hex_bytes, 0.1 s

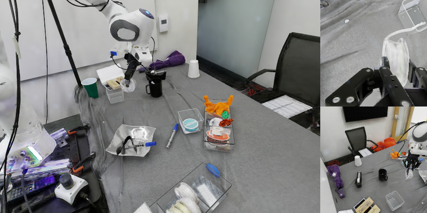R -195 425 870, -40 90 15, 21 -7 98, 25. Camera 635, -4 57 82, 100 7 0

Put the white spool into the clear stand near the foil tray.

8EA8A98A67EC85488CFF2
